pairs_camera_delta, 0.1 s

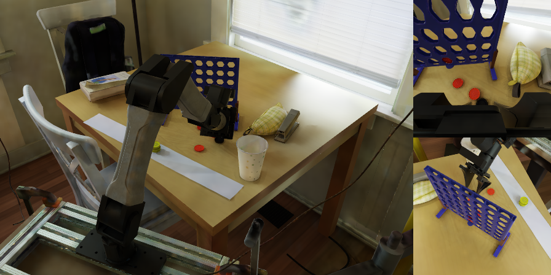R 43 -5 1203, 19 2 98, 97 13 -19, 53. Camera 726, 0 -81 -59

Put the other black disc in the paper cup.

position x=-1 y=+6 z=+5 rotation rx=+0.2 ry=+0.0 rz=+0.6 grip=-1
